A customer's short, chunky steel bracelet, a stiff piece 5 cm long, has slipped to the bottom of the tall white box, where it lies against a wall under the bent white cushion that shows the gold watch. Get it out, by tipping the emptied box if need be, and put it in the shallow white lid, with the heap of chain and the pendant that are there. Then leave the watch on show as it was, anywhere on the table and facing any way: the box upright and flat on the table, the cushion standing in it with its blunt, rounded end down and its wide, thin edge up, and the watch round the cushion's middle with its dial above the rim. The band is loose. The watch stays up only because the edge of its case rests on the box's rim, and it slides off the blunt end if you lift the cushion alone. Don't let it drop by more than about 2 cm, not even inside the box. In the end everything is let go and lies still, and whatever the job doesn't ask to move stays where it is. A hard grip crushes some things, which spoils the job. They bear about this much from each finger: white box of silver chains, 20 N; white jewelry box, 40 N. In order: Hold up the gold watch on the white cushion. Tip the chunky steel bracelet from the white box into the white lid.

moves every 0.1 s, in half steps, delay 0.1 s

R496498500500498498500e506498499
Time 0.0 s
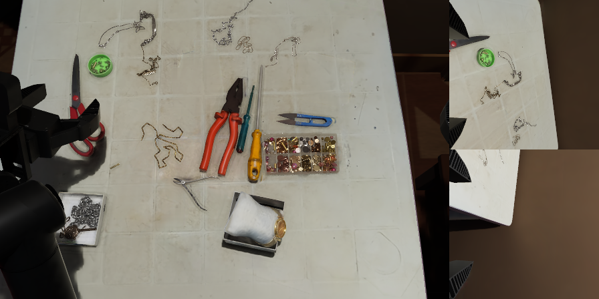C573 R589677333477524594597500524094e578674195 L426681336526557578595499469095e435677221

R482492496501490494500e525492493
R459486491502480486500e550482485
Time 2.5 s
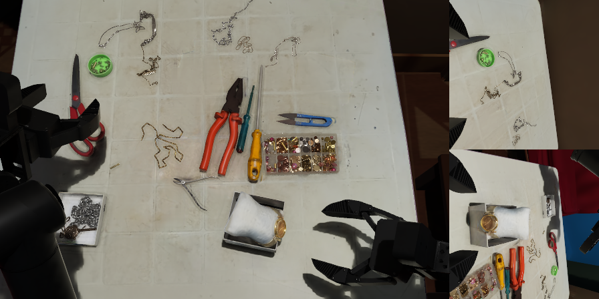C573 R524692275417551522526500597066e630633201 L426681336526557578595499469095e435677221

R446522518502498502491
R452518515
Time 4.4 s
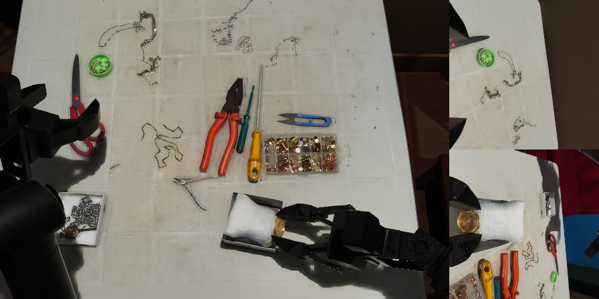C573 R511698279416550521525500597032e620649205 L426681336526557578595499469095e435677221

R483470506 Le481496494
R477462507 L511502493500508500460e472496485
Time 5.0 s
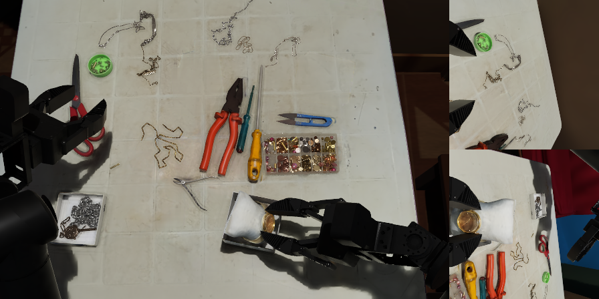C573 R506687280416551521525501597032e619652209 L436681331544556570585499448049e428676215

R497420506 L570516448502554498483e444482460
R515418506 L571518446502554498493e439478471
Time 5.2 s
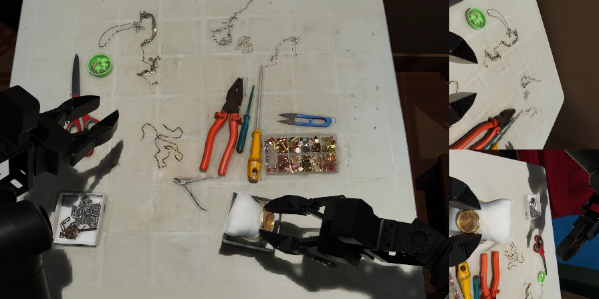C573 R506682280416551521525501597032e619651210 L442682327555555563576499435037e425675212

R532422504 L571518446502554500500
R568458502 L577518444500556498500
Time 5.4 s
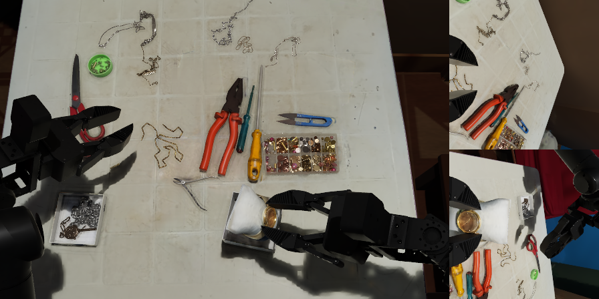C573 R508674280416550521525501597032e620650210 L450683321567554551561500421033e419673210

R595486499 L576514446500556496500
R605504498 L576512450500554496500
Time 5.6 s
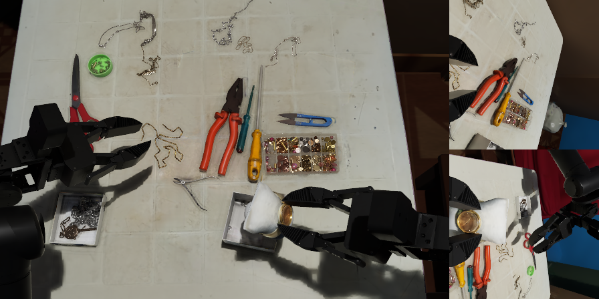C573 R515669280415549521524500597032e624644206 L458685315576554536543500410033e416672210

R601506495e518438426 L576512450500554496500
R585506497e505460438 L576510450500554496500
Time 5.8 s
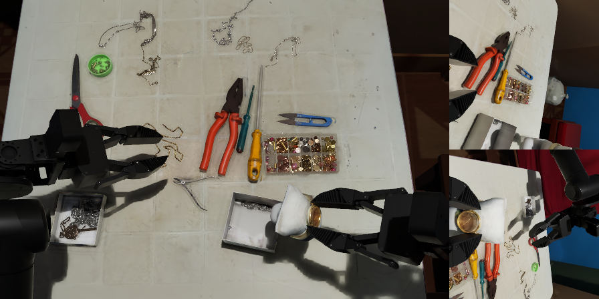C573 R525669279415549521524500597033e627637197 L466686309583553520524500403033e414671213

R570506500 L574510452500552496500
R546502501 L561506463500542496500e471482545
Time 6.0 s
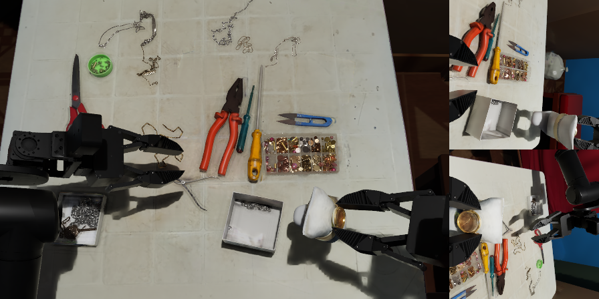C573 R533670278416550521524500597033e627633191 L473688303585552503504500400033e412670217

R530500503 L550504469498534496500e469478543
R514498502 L531504479498524498500
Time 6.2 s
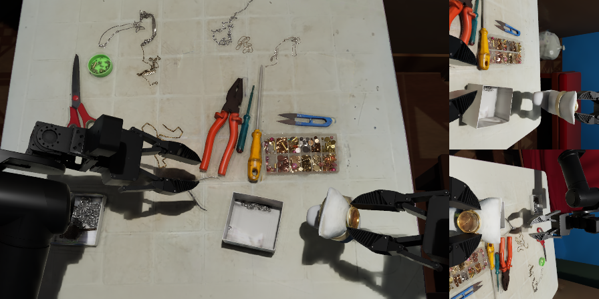C573 R537670278416550521524500597033e627633188 L479689299585551490489500401033e410669221

R506500501 L523500489500514498500
R500500500 L510498497
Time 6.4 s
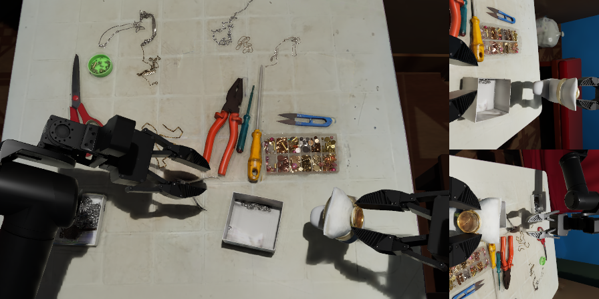C573 R538670279416550521525500597033e626633188 L482689297584551483481500402033e409668224

L504496500e483488504
Le481488504
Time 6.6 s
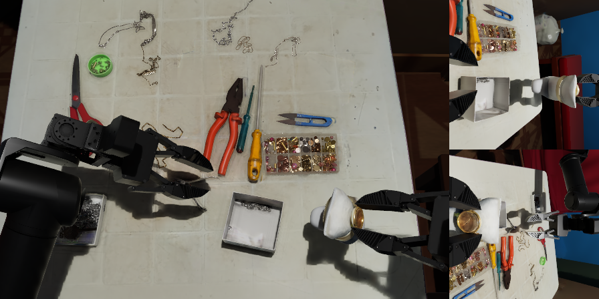C573 R538670278416550521525500597033e626632187 L483689297584551482479500402033e409667225

hold
hold
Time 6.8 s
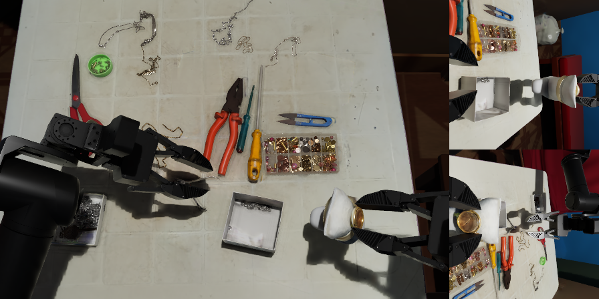C573 R538670279416550522525500597033e626632187 L483689297584551482479500402033e407666225

L502496502
hold
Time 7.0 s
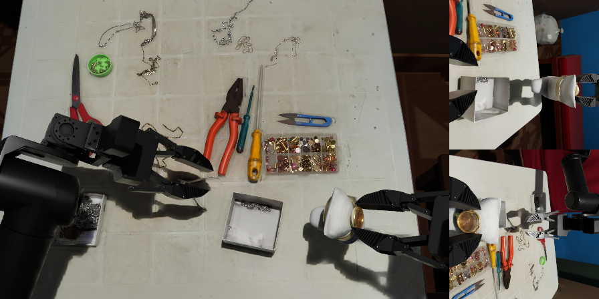C573 R538670279416550522525500597033e626632187 L483689297584551482479500402033e407666225

hold
hold
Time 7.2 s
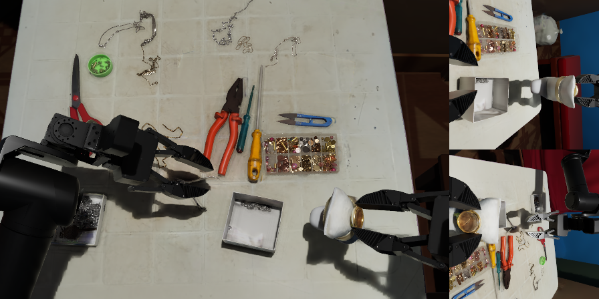C573 R538670279416550522525500597033e626632187 L483689297584551482479500402033e407666225

hold
L515508496498500500493
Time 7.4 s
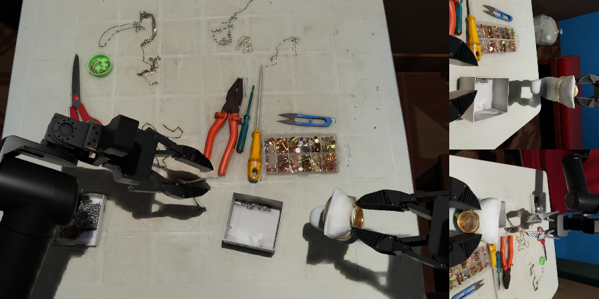C573 R538670279416550522525500597033e626632187 L483689297585550482480500402033e407666225

L531518491498502500493
L558532484500504498495
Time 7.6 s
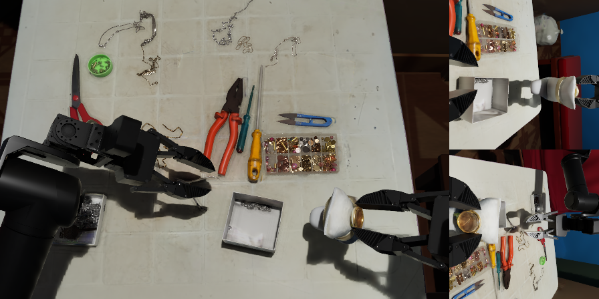C573 R538670279416550522525500597033e626632187 L485690297584551482480499402030e408667225

L575540480e522512504
L575544476e522512502
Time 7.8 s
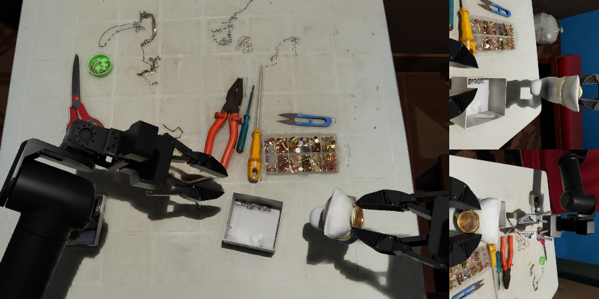C573 R538670279416550522525500597033e626632187 L491694295585550482479500402027e410668225

L567544479500504500500
L556536484500504500492
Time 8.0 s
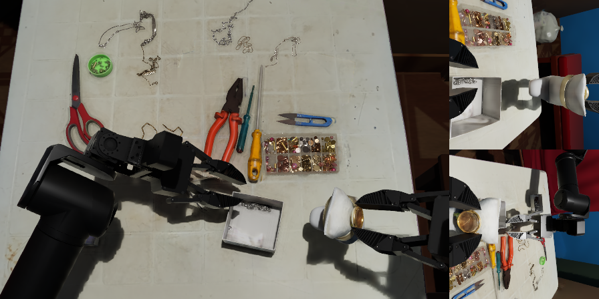C573 R538670279416550522525500597033e626632187 L498699293584550481478500402027e412669225

L546528487500502500492
L529518493500500500494
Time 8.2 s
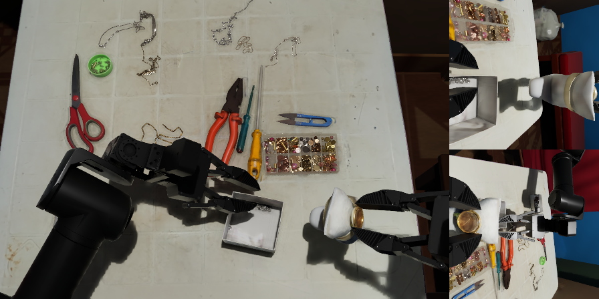C573 R538670279416550522525500597033e626632187 L503702292584551480477500403023e415670226

L519512494
L510506499500500498487
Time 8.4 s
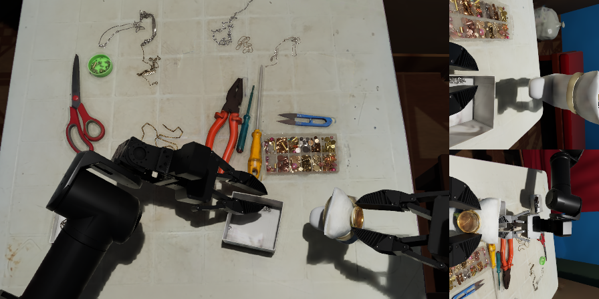C573 R538670279416550522525500597033e626632187 L506704291584551480477500403020e416671226

L506500499500500498492
L502498500500500500489
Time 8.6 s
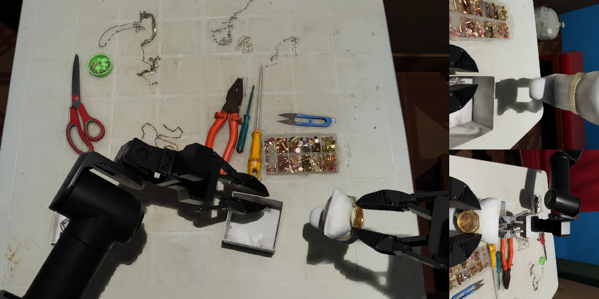C573 R538670279416550522525500597033e626632187 L506705291584550480477500403013e417671226

L502498498500500500492
L502498498500502500493
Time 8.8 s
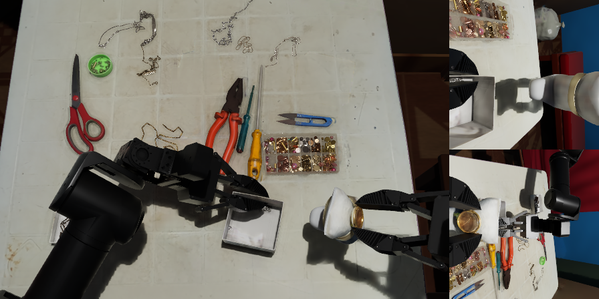C573 R538670279416550522525500597033e626632187 L507704291584550481478500403005e417671226

hold
hold
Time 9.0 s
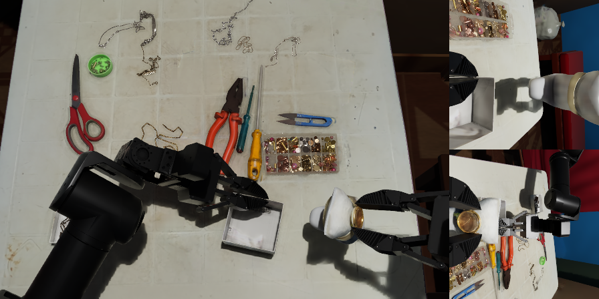C573 R538670279416550522525500597033e626632187 L507704291584550480477499403002e417671226

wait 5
L500480500
L500462500
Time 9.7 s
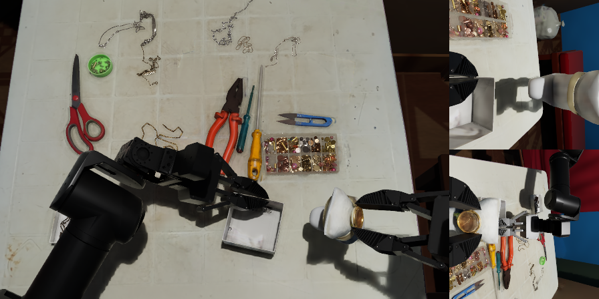C573 R538670279416550522525500597033e626632187 L507704291584550480477499403002e417671226

L479432504513492491498
L457414503526486487498
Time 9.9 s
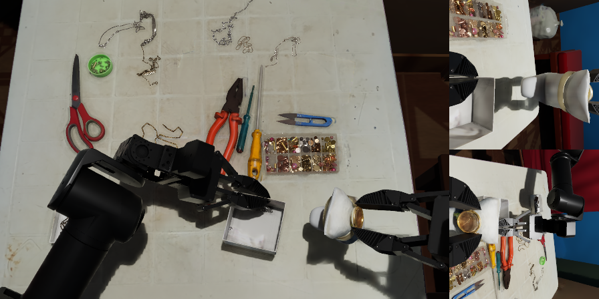C573 R538670279416550522525500597033e626632187 L507699291585549481478501403002e416671225

L424434497538480486498
L402454497546476485498
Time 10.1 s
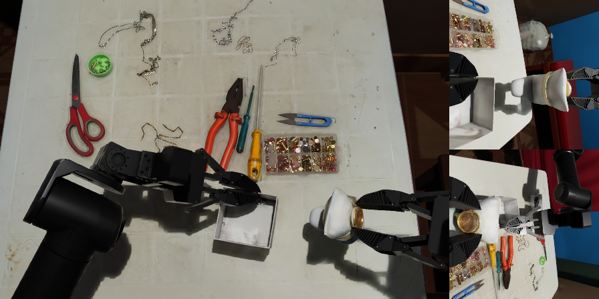C573 R538670279416550522525500597033e626632187 L501690292588546492484514402002e411669218

L382474493548474489498
L376478492547472493498
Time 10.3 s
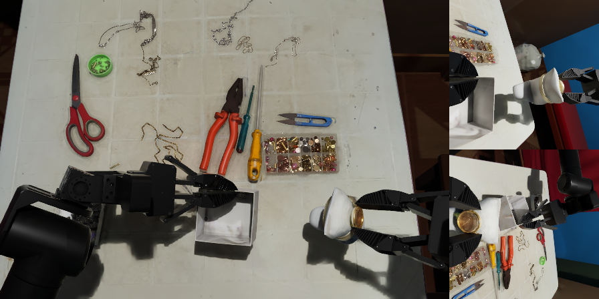C573 R538670279416550522525500597033e626632187 L491685292591541508494533406002e407666206

L372486492544472499498
L370490493544472503498
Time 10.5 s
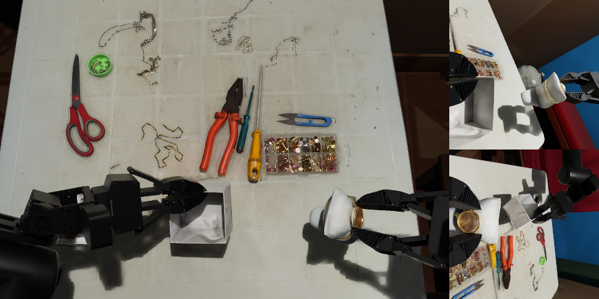C573 R538670279416550522525500597033e626632187 L479682291590535524503550413002e405662195

L370494495545470507498e530488427
L367496497545468509498e541498442
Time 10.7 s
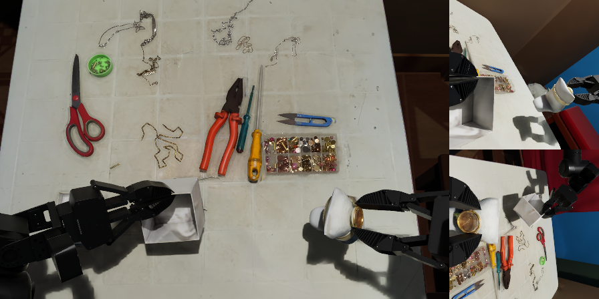C573 R538670279416550522525500597033e626632187 L466680291587531538510564424002e406660187

L369500497543466513498
L369504497542466517498
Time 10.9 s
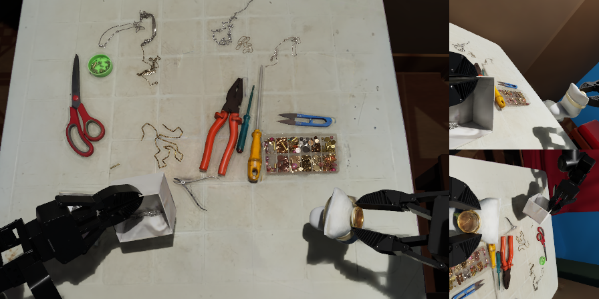C573 R538670279416550522525500597033e626632187 L453680290581526553516577438002e411660181

L375506498542466521498
L381508501542464523498
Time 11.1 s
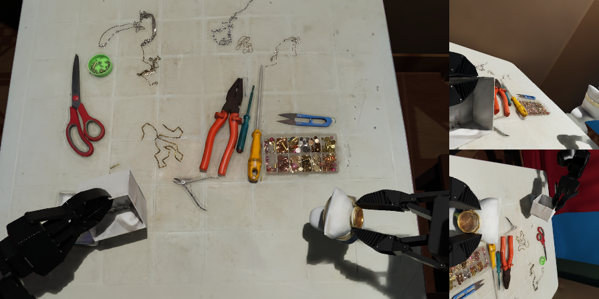C573 R538670279416550522525500597033e626632187 L441680290572522566516587453002e416662179

L391508500540464525498
L397510501537464526498e561536527
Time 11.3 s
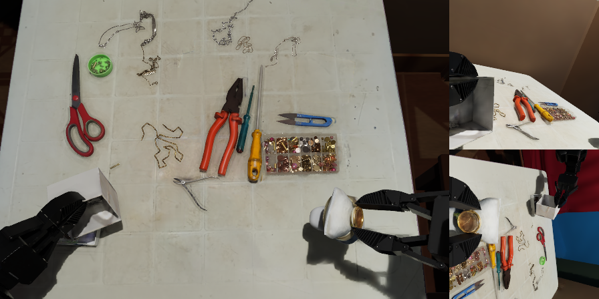C573 R538670279416550522525500597033e626632187 L430682289562518577512594469002e423666180

L413506502533466528498e563534533
L428506500527468527498
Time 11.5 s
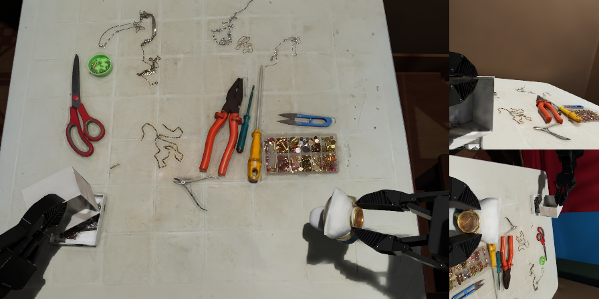C573 R538670279416550522525500597033e626632187 L420684289550513585505598482002e430670183

L453498503520476518498
L467492504515484512498e515494477
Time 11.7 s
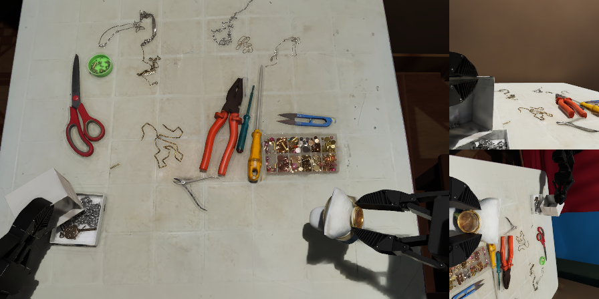C573 R538670279416550522525500597033e626632187 L414685289541510591498600490002e436673187

L486496500505494509498
hold
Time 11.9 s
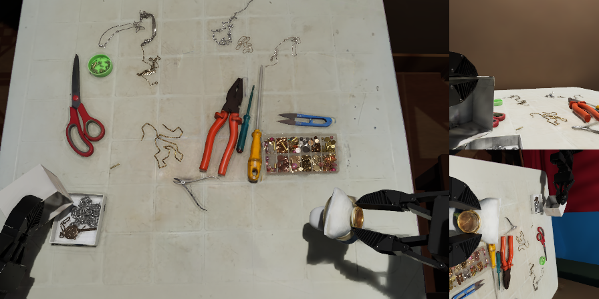C573 R538670279416550522525500597033e626632187 L412685290536507593495600495002e438673186

hold
hold
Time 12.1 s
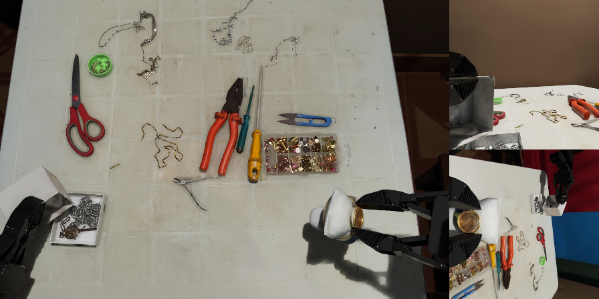C573 R538670279416550522525500597033e626632187 L412685290536508593494600494002e437672185

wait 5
L509502495506500515498
L519504490513502530498
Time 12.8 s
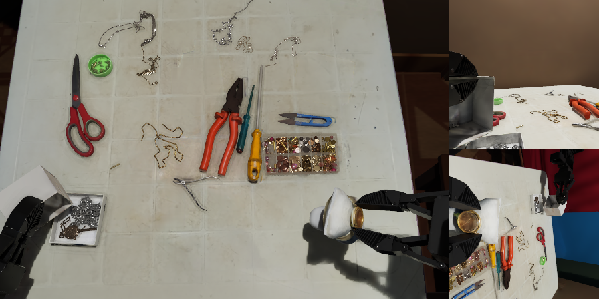C573 R538670279416550522525500597033e626632187 L412685290535507593492600496002e437671183

L534512484514504540498
L540518482513504542498e502444414
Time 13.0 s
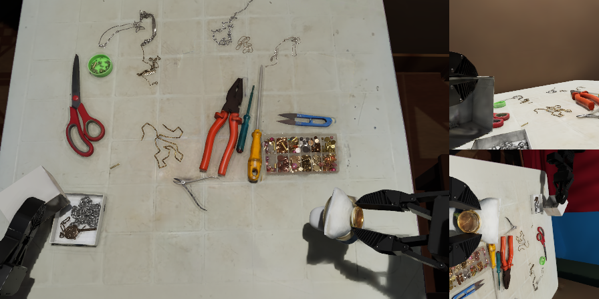C573 R538670279416550522525500597033e626632187 L413685289535506594479598501002e438668177

L544516481512506538498
L542512483510506535498
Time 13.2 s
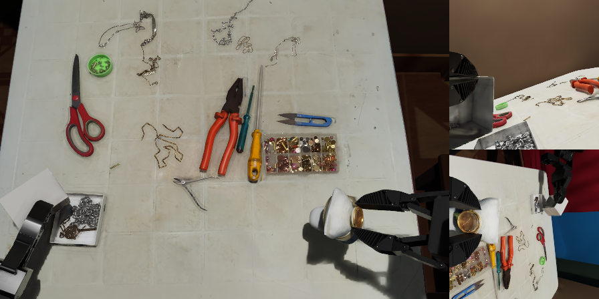C573 R538670279416550522525500597033e626632187 L416686287534506594464593507002e438663169

L532508487511504529498e499460456
L530508487509504525498e498464464
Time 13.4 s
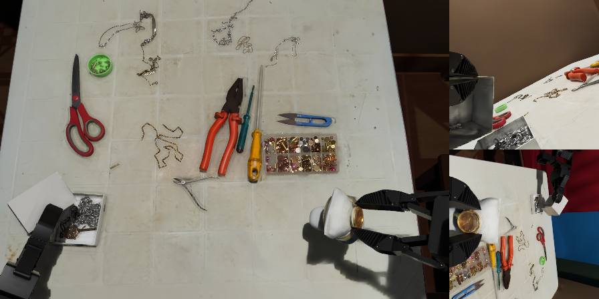C573 R538670279416550522525500597033e626632187 L420687286535507593453587512002e439659164

L521508490506502519498
L517506494505502513498
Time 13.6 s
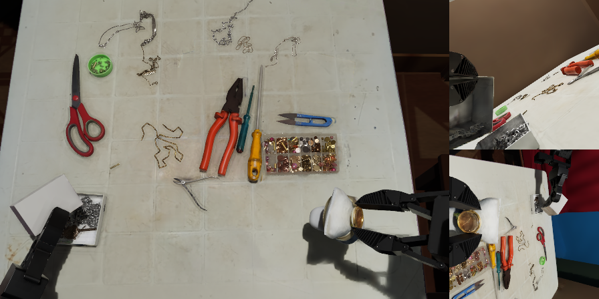C573 R538670279416550522525500597033e626632187 L422688285535507593445582515002e439656161

L506504497501500506498e487484487
Le483486488
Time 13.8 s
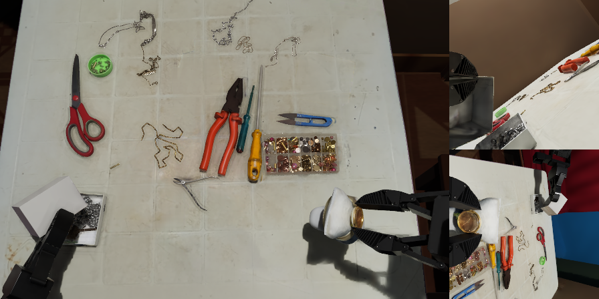C573 R538670279416550522525500597033e626632187 L423688285535507593442580516002e439655160

L502504496
hold
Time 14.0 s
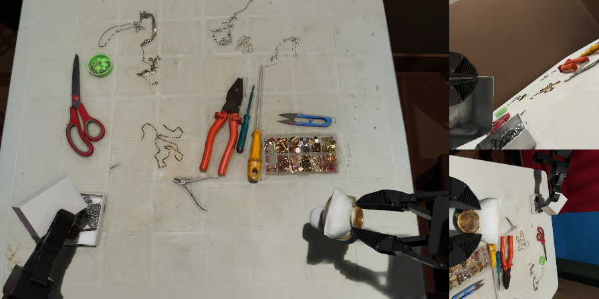C573 R538670279416550522525500597033e626632187 L424688285535507593442580516002e437654159

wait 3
L487498511499500494498
L473494521495500487498
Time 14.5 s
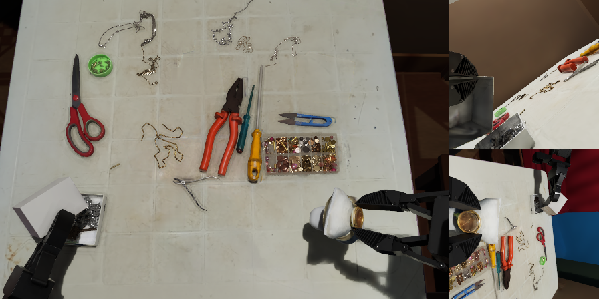C573 R538670279416550522525500597032e626632187 L423688285536507593443581516002e437654159

L463486528492498479498e426490514
L458482530489498473498e414482512
